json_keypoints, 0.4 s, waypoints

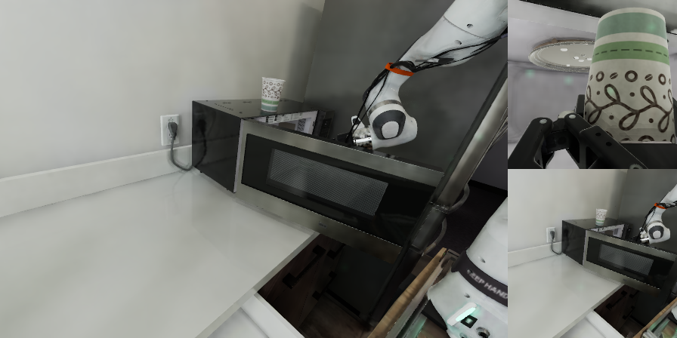R 567 -78 175, 75 48 -46, -54 84 0, 75. Camera 61 602 449, 70 -58 -42, -59 -80 12
{"arm": {"points": [477.1, -134.6, 229.8, 592.9, -117.7, 175.2, 541.9, -37.4, 175.0]}}

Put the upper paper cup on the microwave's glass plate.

{"arm": {"points": [550.6, -115.6, 229.1, 666.6, -98.8, 174.8, 615.6, -18.3, 174.6]}}
